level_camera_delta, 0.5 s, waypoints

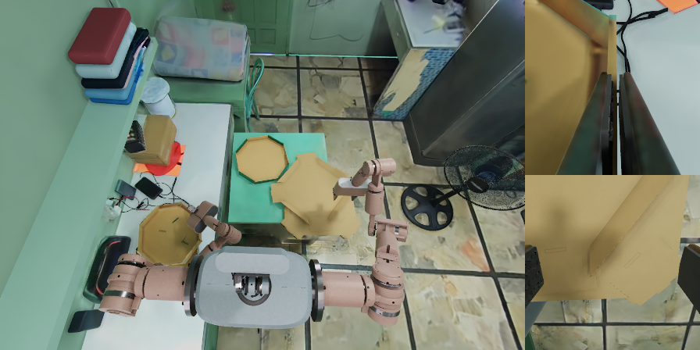R 400 1154 427, 1 100 1, 100 -1 -3, 82. L -381 1225 393, -64 60 48, 58 -3 81, 3. Camera 1345, 0 90 43, 100 0 0

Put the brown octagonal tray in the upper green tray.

R500498502500500500499 L422500410498466506497
